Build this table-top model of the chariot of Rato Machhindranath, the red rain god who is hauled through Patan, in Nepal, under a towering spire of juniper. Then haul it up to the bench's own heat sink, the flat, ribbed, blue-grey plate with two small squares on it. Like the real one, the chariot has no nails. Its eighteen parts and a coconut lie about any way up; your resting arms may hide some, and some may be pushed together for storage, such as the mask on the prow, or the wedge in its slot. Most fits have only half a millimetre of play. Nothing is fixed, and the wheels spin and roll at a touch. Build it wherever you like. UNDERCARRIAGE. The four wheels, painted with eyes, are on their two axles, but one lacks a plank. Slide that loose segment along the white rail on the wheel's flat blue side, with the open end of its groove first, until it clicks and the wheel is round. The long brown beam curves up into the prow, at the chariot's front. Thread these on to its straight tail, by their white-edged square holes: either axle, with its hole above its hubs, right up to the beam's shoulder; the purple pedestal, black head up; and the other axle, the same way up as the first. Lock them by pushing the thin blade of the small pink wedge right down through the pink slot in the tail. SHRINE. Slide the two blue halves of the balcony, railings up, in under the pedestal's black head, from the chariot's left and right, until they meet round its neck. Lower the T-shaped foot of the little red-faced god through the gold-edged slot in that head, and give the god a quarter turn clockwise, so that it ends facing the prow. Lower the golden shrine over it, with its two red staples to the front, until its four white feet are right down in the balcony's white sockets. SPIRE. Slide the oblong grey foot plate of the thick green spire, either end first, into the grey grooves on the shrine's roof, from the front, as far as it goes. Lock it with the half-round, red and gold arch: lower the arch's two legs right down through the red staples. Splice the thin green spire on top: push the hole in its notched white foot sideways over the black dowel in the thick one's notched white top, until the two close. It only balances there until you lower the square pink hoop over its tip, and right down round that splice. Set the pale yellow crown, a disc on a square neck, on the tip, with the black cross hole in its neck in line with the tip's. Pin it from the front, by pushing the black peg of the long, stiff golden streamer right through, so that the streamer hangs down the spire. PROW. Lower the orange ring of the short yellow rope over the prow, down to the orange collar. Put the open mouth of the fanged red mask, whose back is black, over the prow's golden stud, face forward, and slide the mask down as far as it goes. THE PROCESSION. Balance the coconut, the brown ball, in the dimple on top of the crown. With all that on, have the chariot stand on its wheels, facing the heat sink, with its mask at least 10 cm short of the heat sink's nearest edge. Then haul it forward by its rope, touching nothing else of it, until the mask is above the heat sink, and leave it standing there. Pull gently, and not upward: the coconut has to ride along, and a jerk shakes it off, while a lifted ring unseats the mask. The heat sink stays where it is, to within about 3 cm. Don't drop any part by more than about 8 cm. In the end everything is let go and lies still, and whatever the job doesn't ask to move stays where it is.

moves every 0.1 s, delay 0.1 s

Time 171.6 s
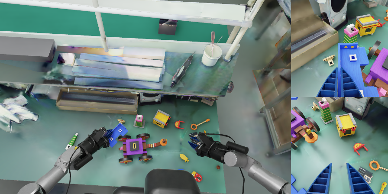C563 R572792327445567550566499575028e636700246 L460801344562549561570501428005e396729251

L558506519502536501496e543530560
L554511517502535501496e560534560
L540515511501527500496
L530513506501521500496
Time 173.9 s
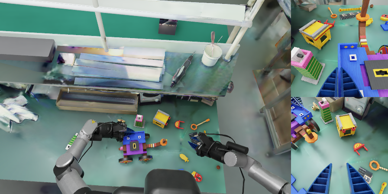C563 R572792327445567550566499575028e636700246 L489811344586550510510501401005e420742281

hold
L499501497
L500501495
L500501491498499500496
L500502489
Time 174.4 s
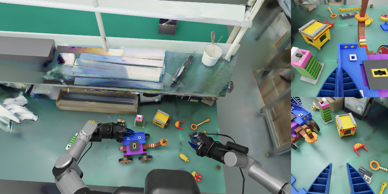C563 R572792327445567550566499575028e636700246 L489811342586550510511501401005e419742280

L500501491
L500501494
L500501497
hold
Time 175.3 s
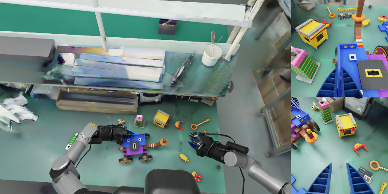C563 R572792327445567550566499575028e636700246 L489811339586550510511499401011e417742278

hold
L501498502
L501498502
hold
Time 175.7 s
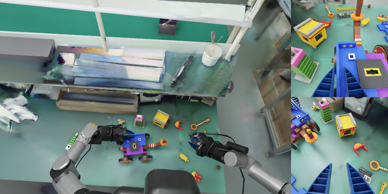C563 R572792327445567550566499575028e636700247 L489811339586550509511499401017e417742278

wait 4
R498498502503502497500 L495498500
R497496504507502497500 L491495499
R494493502505499498500 L492496500
R498498500e498491507 L497499500
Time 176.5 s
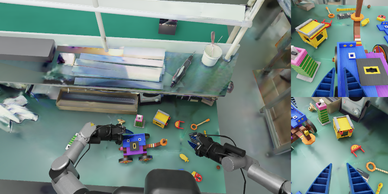C563 R571791328448566554568494573028e635697249 L487810339586550509511500401017e416742278

R499498501e499493505
hold
R499498501
R499498501
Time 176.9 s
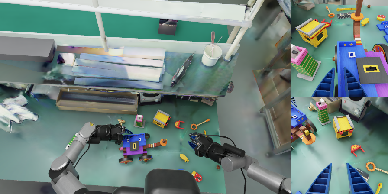C563 R571791328448566554568493573028e635695250 L487810339586550509511500401017e416741277

hold
hold
hold
hold
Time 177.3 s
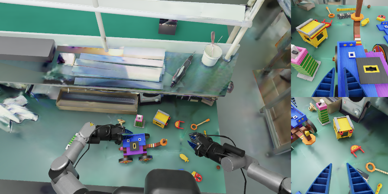C563 R571790328448566554568493573028e635695251 L487810339586550509511500401017e416741277

hold
R498503492505500499500
R497506484509500498500
R493517464513498497500
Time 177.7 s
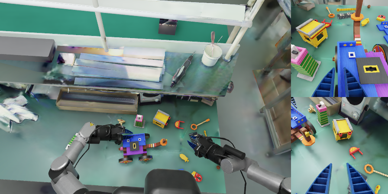C563 R570791327448563558567488573028e635695250 L487810339586550509511500401017e416741277

R489522454518494497500
R485534441513487501500
R486539440510481503500
R490545443505474503500
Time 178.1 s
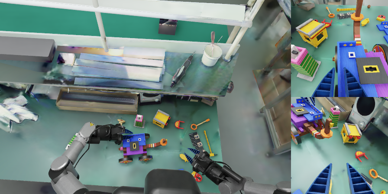C563 R565798310440548564557470576028e635703249 L487810339586550509511500401017e416741277

R491549442498469504500
R493547452492467502500
R494546458488467500500e484532525
R494540467486470499500e481531525
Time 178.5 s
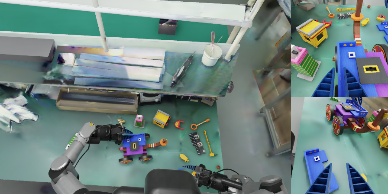C563 R561815287416546529521479595028e631716256 L487810339586550509511500401017e416741277

R496540470484473498500
R497529481488480498500
R498520489493487497500
R501510494497494498500e494509502
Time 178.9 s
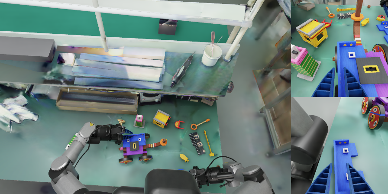C563 R559828276413549492489498599028e622727266 L487810339586550509511500401017e416741277

R500503498e500504496
hold
R502501500
R502501499
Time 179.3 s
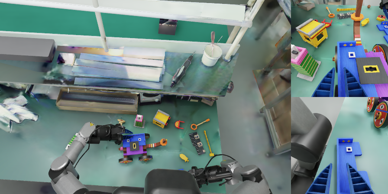C563 R559830275414550488486499599028e621729266 L487810339586550509511500401017e416741277

R502501499
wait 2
R496505498
R492508497499499499500
R486511497
R483511497e496513493
R484509498e498513490
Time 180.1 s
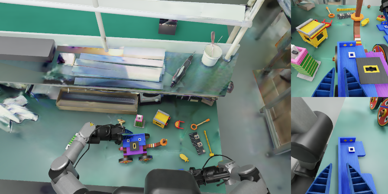C563 R556833274415551486484501599028e619731266 L487810339586550509511500401017e416741277

R487505500
R492502500
R496501500
hold
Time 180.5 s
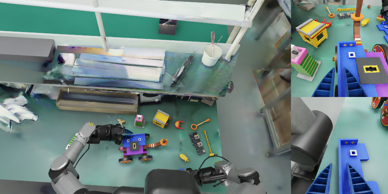C563 R552835273415551487485501599028e619734264 L487810339586550509511500401017e416741277

hold
hold
hold
R500500500500500500472
R500500500499500500472
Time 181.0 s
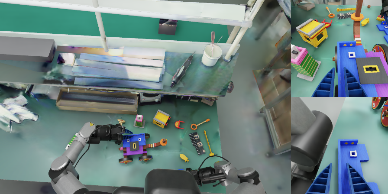C563 R552835273415551487485500599022e619734264 L487810339586550509511500401017e416741277

R500500500499500500484
hold
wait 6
R500493500
R500487500
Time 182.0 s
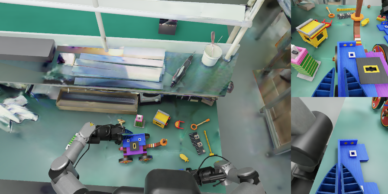C563 R552835273415551486485501599005e619734264 L487810339586550509511500401017e416741277

R495472502
R489461504e520470492
R476452509e518468494
R465450516
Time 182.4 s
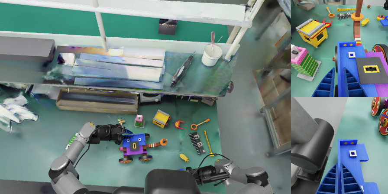C563 R549824274416552485485503599005e624725264 L487810339586550509511500401017e416741277

R454452517501500502496
R450457518
R445464518501500501496
R442471519501500500496e485498524
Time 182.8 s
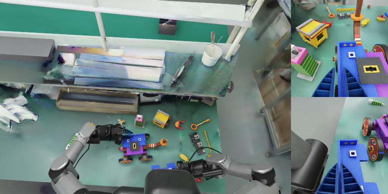C563 R531808280415551487487503599005e624717269 L487810339586550509511500401017e416741277

R439482518500500501496e477509528
R436489521
R441503519500500501496
R446512519
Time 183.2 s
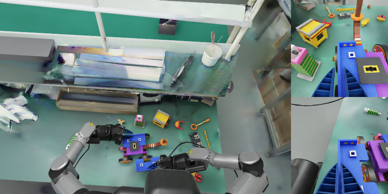C563 R507803287415551488488503599005e614719280 L487810339586550509511500401017e416741277

R460517518
R471517517
R486512514
R493507509e493511498
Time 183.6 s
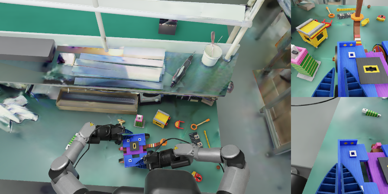C563 R492809294415551488488503599005e600726287 L487810339586550509511500401017e416741277

R499503506e499507497
R499499502
hold
hold
